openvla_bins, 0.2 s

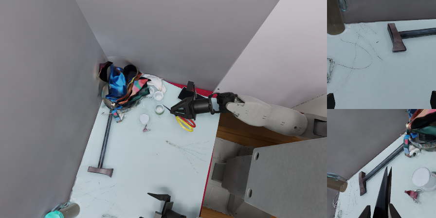R 40 5 781, -95 13 29, 21 -42 88, 16. L -67 381 745, -87 -20 45, 33 -91 24, 89. Camera 966, 0 -27 -96

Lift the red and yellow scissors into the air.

122 131 109 111 107 124 0 128 128 128 128 128 128 252
